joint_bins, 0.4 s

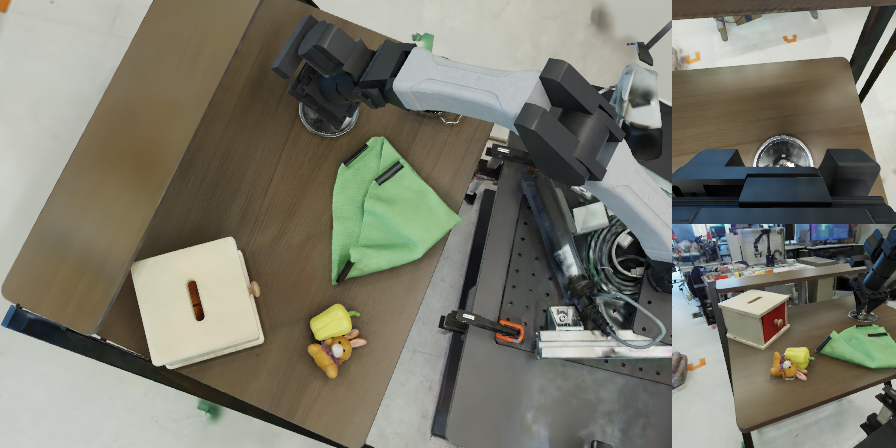R joints -13 145 113 -27 0 0, 550 -126 19, 50 -12 -86, -22 -97 1, 39. Camera 417 316 1199, 6 -22 -97, -96 -28 1

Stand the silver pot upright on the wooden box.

124 80 72 163 133 129 132
